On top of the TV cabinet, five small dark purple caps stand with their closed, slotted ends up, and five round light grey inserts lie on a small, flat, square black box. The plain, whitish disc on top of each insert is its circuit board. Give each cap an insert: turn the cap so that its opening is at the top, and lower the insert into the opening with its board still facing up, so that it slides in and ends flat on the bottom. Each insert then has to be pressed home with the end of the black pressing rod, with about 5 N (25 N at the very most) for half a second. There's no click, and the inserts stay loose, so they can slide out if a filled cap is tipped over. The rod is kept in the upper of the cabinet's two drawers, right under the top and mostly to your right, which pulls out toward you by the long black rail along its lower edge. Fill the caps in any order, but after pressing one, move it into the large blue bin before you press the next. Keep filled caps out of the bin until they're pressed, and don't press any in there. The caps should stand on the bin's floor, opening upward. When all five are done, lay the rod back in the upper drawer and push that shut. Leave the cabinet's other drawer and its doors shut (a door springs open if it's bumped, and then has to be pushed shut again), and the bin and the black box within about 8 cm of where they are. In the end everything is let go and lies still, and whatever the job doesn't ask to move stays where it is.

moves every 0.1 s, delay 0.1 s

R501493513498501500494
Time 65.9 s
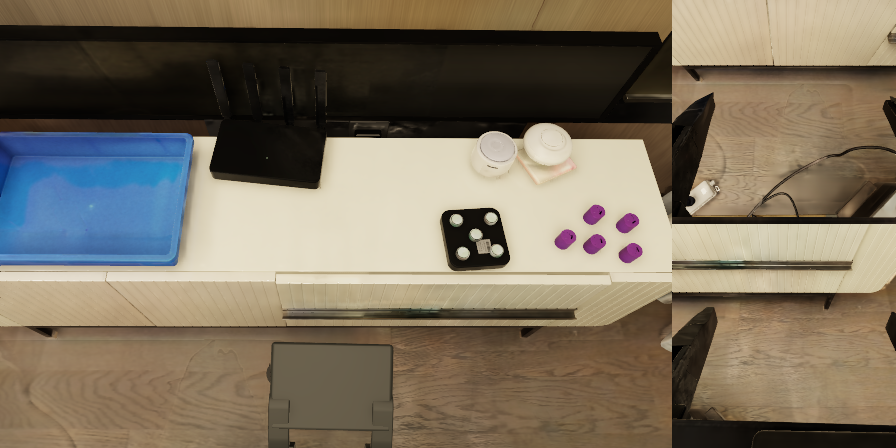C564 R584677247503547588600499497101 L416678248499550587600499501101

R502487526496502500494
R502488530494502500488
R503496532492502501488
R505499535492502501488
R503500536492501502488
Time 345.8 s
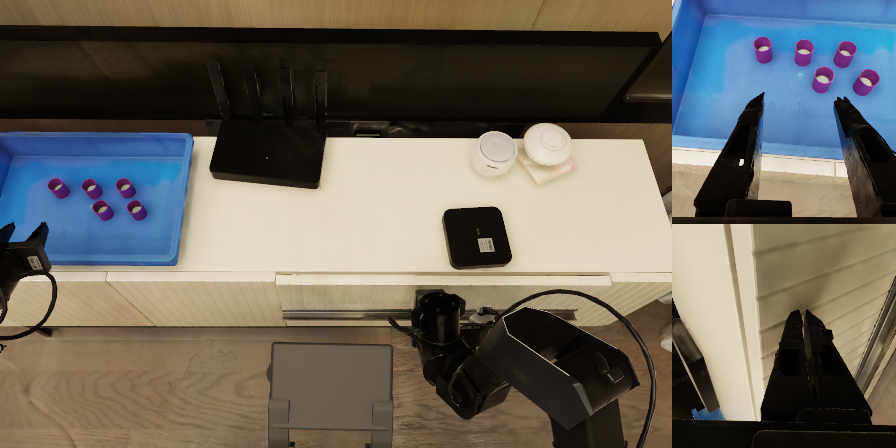C564 R540722322499564577502577436000 L388674330493546588600499508039

R503492521504502501500
R503489524506502502500
R504487525507503502500
R504486526507503502500
R504485528507503502500
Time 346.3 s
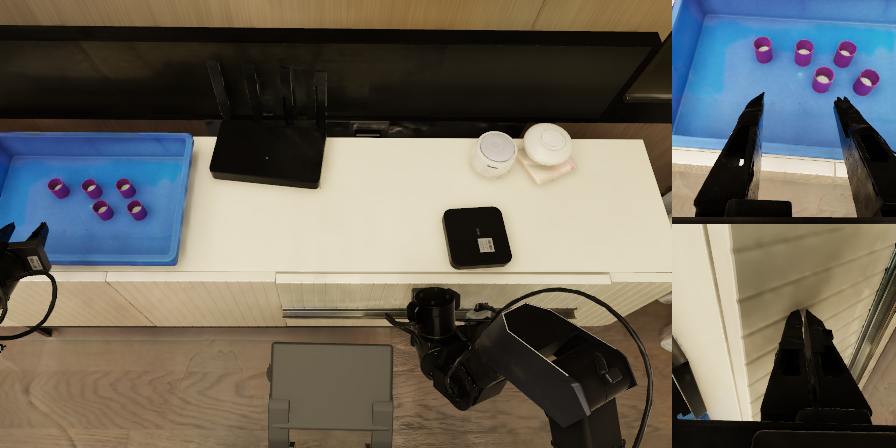C564 R539725322499567574504574433000 L388674330493546588600499508039

R505484529508503503500
R505483530509504503500
R505482532510504503500
R505480531510504503500
R500500500500500500500
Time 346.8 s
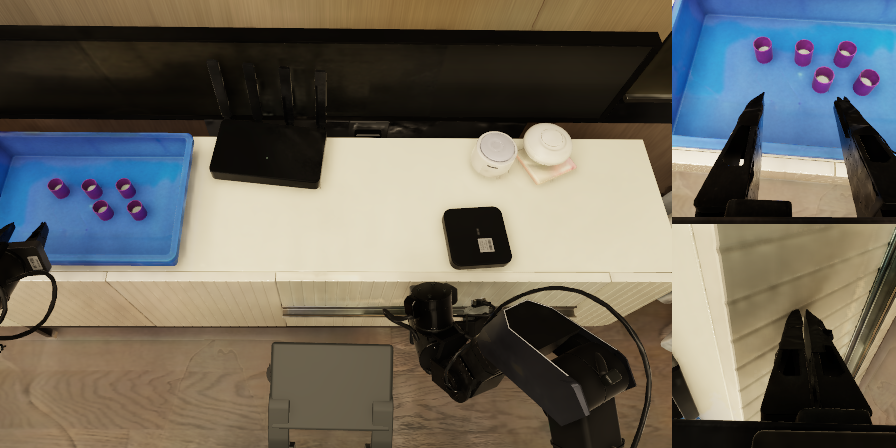C564 R539726323499570572506572430000 L388674330493546588600499508039

R500500500
R501499498
R500499498
hold
hold
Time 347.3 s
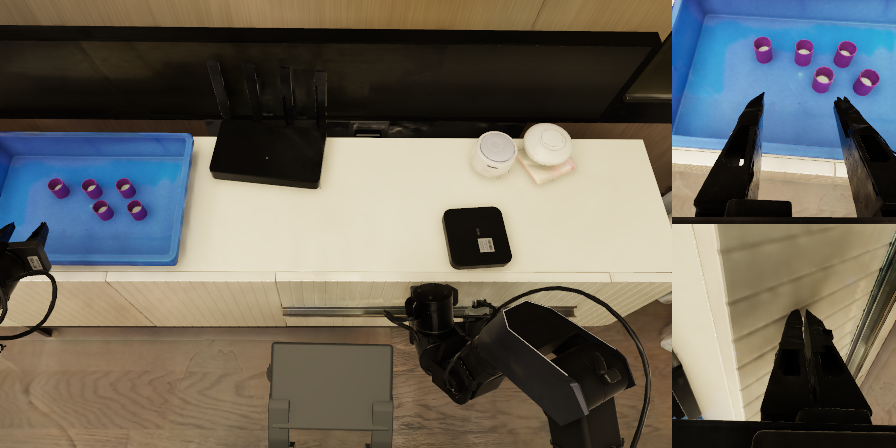C564 R539726323499569573505573431000 L388674330493546588600499508039

hold
R503493490
R505487479
R504478471499500500540
R502471471500500501540
R500463471500501502540
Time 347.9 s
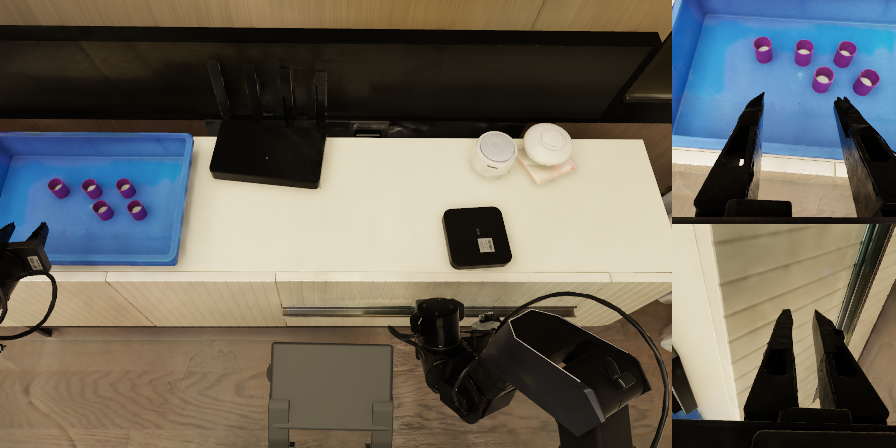C564 R541722315500570572506572430021 L388674330493546588600499508039

R499459470500502503530
R498456469501502503516
R498455468501502503506
R497470480
R497484494
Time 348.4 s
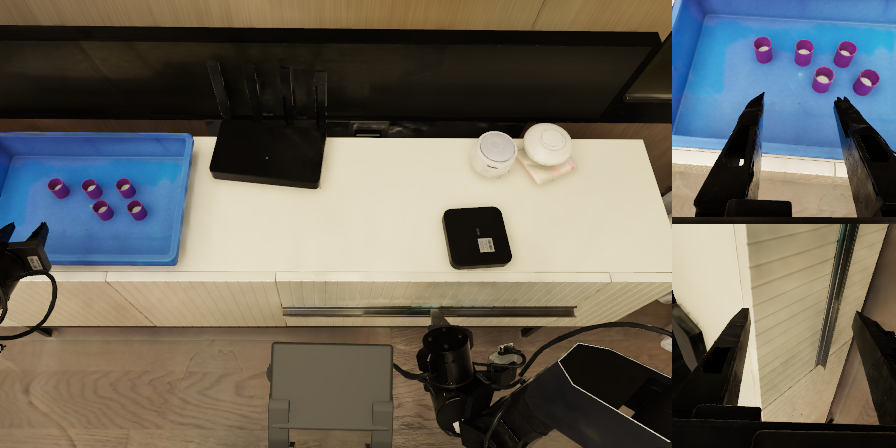C564 R541706300501571571501571429059 L388674330493546588600499508039

R499495500
hold
hold
hold
hold
hold
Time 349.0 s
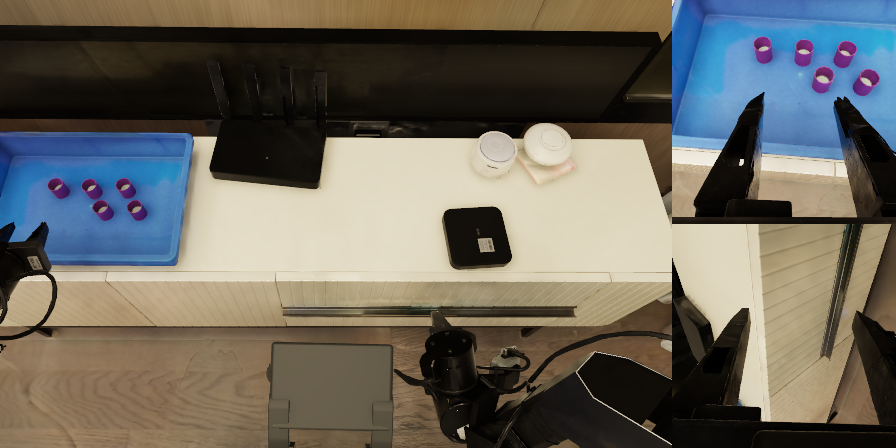C564 R540703299500570571500571430059 L388674330493546588600499508039

hold
hold
hold
hold
hold
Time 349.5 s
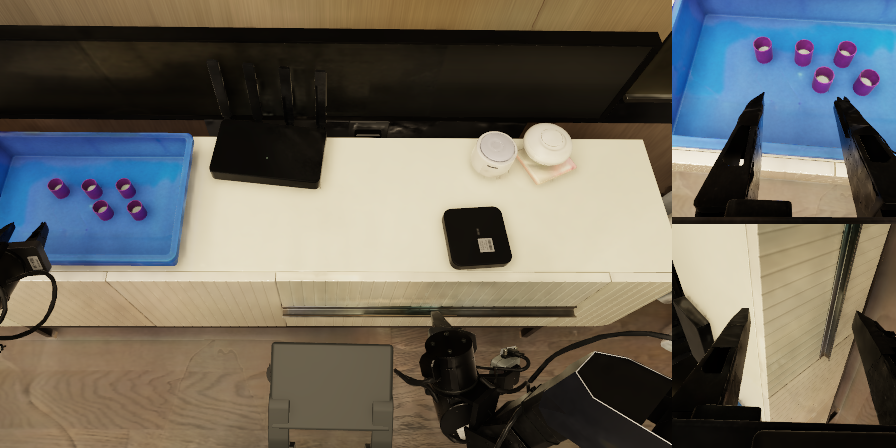C564 R540703299500570571501571430059 L388674330493546588600499508039

hold
hold
hold
hold
hold
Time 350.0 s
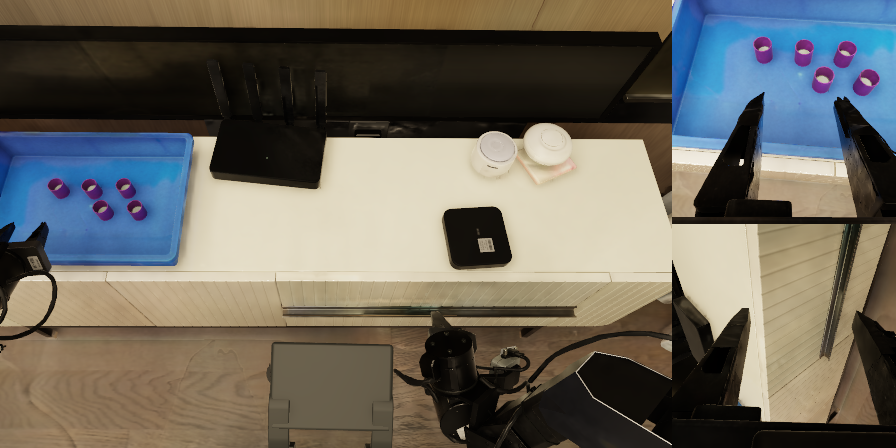C564 R540703299500570571501571430059 L388674330493546588600499508039

done
